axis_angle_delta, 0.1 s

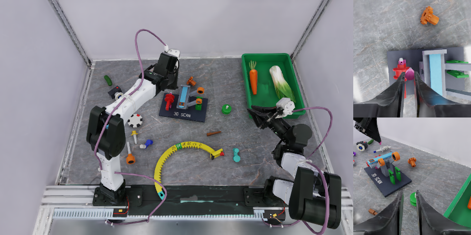R 297 -233 201, 75 65 14, 65 -76 0, 17. L 457 81 161, 70 -19 -69, -23 -97 4, 12. Camera -149 24 948, 48 4 -88, 1 -100 -4

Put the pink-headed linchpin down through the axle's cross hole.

right position: -0.1 -0.1 0.1; rotation: 0.12 -0.82 -0.57 0.5; gripper: 1.7
left position: 1.1 1.5 -2.4; rotation: 0.51 -0.12 0.85 4.1; gripper: 0.0
